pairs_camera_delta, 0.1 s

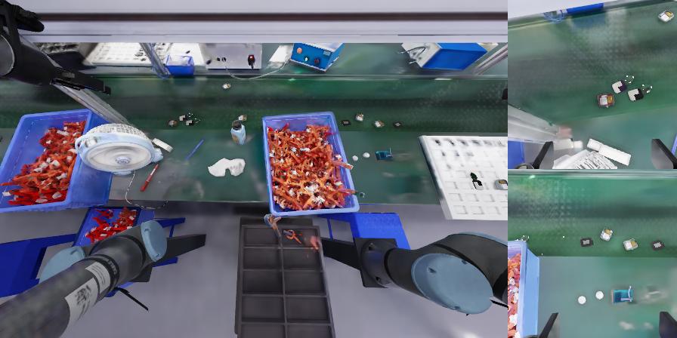R 545 -150 284, 3 -13 99, 100 -1 -3, 88. L -478 -240 428, 0 -16 99, 99 15 3, 88. Camera 648, -1 -37 -93

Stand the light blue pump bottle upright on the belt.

L: position x=+86 y=-27 z=+72 rotation rx=+5.0 ry=+0.1 rz=+4.3
